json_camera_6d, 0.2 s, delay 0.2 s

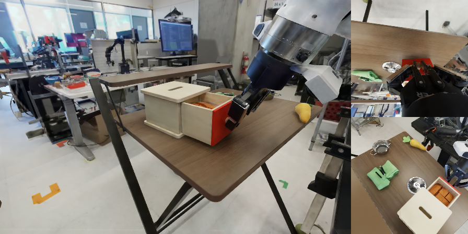R 138 13 404, -28 73 62, -69 30 -66, 23. Camera 229, -3 -92 -39
{"arm": {"position": [0.138, 0.013, 0.404], "rotation": [0.672, 0.613, -0.416, -0.685, 0.301, -0.663], "gripper": 0.023}}

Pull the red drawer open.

{"arm": {"position": [0.137, 0.012, 0.406], "rotation": [0.672, 0.613, -0.416, -0.685, 0.301, -0.664], "gripper": 0.000}}
